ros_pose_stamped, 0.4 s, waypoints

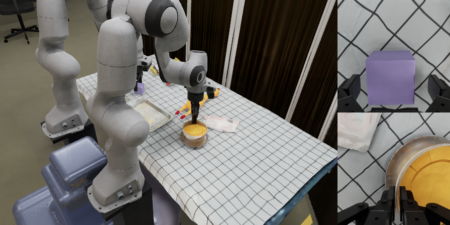R 430 -189 76, -10 -13 -99, -64 -75 16, 5. L 417 273 44, 0 0 -100, -80 -61 0, 77. Camera -280 -839 862, 51 60 -62, 77 -64 0
right_pose: {position: {x: 0.4297, y: -0.1894, z: 0.0763}, orientation: {x: 0.935, y: -0.345, z: -0.025, w: 0.076}}
right_gripper: {position: 0.0052}
left_pose: {position: {x: 0.4169, y: 0.2731, z: 0.0444}, orientation: {x: 0.896, y: -0.444, z: 0.001, w: 0.000}}
left_gripper: {position: 0.0766}

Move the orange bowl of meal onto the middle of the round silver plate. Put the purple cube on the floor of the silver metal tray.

right_pose: {position: {x: 0.4302, y: -0.1892, z: 0.0650}, orientation: {x: 0.935, y: -0.346, z: -0.027, w: 0.077}}
right_gripper: {position: 0.0022}
left_pose: {position: {x: 0.4216, y: 0.2720, z: 0.0327}, orientation: {x: 0.901, y: -0.433, z: -0.002, w: 0.002}}
left_gripper: {position: 0.0725}
